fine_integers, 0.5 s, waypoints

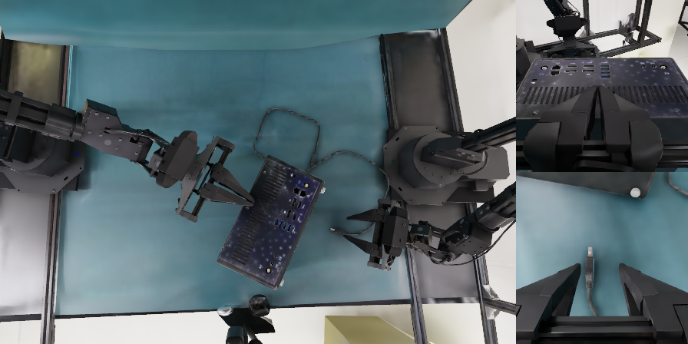R -166 -272 45, 16 74 -65, 98 -21 0, 36. L -125 -23 237, -41 -90 -14, -91 41 0, 0. Camera -179 -17 815, 18 -4 -98, 2 -100 4
-16556,-27203,4547,-19067,-15469,-8844,3643,-12496,-2346,23675,9664,-14976,8402,0

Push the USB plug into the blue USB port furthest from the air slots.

-16589,-27175,4324,-19182,-15388,-8983,3581,-12494,-2343,23686,9649,-14986,8400,0
